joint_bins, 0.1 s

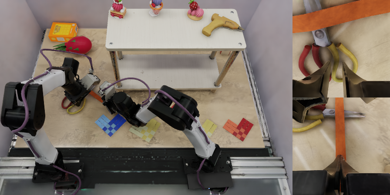R joints 55 125 57 48 5 2, 314 128 20, 60 71 -35, 76 -65 0, 0. L joints -9 106 64 -40 6 41, 319 256 16, 11 -13 -98, -77 -64 0, 20. Camera -159 -32 956, 46 -4 -89, -6 -100 1

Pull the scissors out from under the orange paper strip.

128 128 129 127 128 128 0 128 128 128 128 128 128 31
